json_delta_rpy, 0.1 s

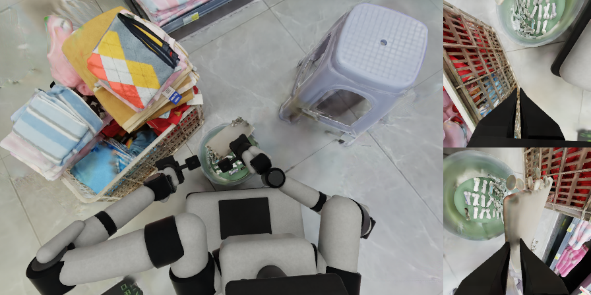R 361 13 272, 44 27 -86, 71 48 51, 15. L 286 248 293, 28 -6 -96, -92 -30 -25, 4. Camera 137 86 1249, 22 -2 -98, -8 -100 0

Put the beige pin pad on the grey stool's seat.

{"right": {"position": {"x": 1.7, "y": -2.7, "z": 4.5}, "rotation": {"roll": 0.1, "pitch": -0.1, "yaw": -0.8}, "grip": 0.01}, "left": {"position": {"x": -3.2, "y": 1.2, "z": -4.4}, "rotation": {"roll": 0.3, "pitch": 0.6, "yaw": 0.1}, "grip": 0.05}}
